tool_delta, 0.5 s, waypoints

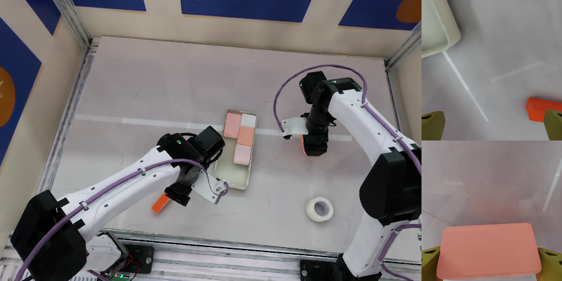R 320 743 312, 15 98 -8, 4 7 100, 66. L -46 715 174, 3 100 4, -47 4 -88, 82. Camera 802, 1 92 39, 100 -1 0

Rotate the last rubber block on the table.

R486512517495454508485 L464554509500494511503
